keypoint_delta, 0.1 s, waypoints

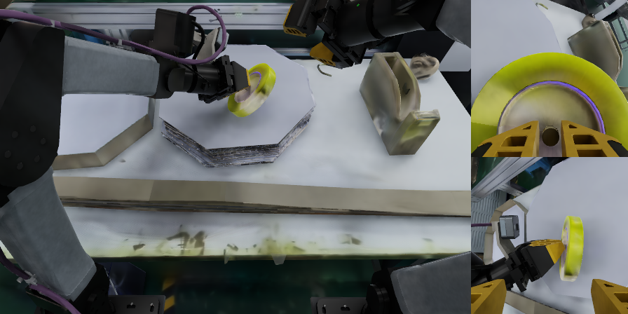R 112 276 455, -54 60 59, 75 66 2, 59. L 14 409 506, 76 47 45, 63 -70 -34, 11. Camera 551, 0 80 61, 100 0 0

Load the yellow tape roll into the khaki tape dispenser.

R486517504507501504499497501 L499462502500480511516464508
